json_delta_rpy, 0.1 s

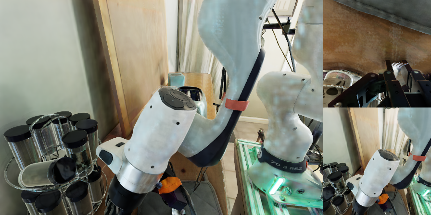R 438 365 16, 40 25 -88, -61 79 -4, 20. Camera 247 516 416, 29 -85 -43, -95 -32 -2

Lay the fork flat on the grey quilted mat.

{"arm": {"position": {"x": -7.0, "y": -3.8, "z": 8.1}, "grip": 0.00}}
